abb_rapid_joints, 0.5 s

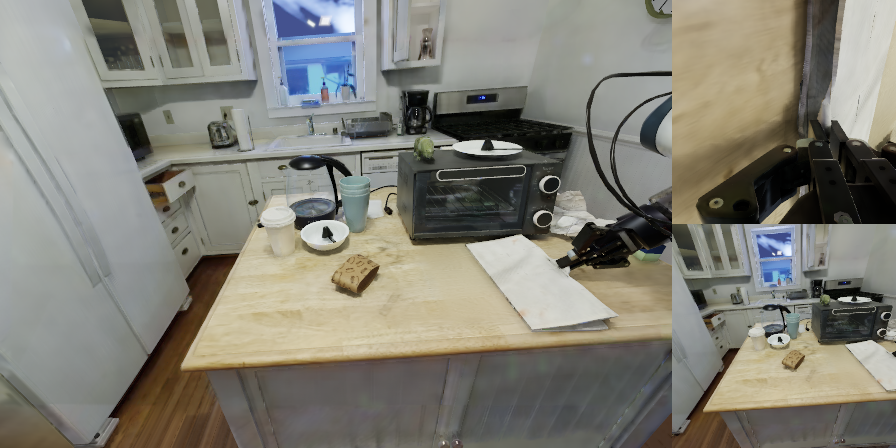R joints -31 10 -14 -153 85 134 -76, 366 -185 35, 59 39 -71, 47 55 69, 9. Camera 293 475 404, 71 -54 -45, -63 -78 -6
MoveAbsJ [-30.6,10.5,-13.9,-152.6,84.6,134.4,-76.2], vmax, fine, tool0;
g_MoveTo 8.6;

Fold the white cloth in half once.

MoveAbsJ [-31.6,10.4,-13.9,-152.8,84.8,132.6,-77.0], vmax, fine, tool0;
g_MoveTo 0.0;
